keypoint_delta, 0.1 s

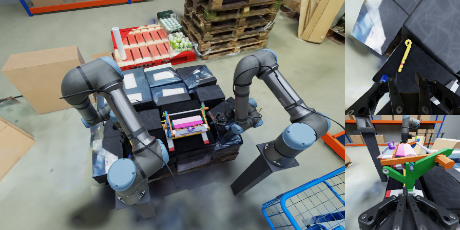R 282 1030 708, -84 50 -19, -22 0 98, 0. L -294 1079 590, 12 99 -2, 61 -5 79, 56. Camera 1146, -1 79 61, 100 1 0

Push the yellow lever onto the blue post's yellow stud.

R500500500500500500500500500 L500499499499503500472502513
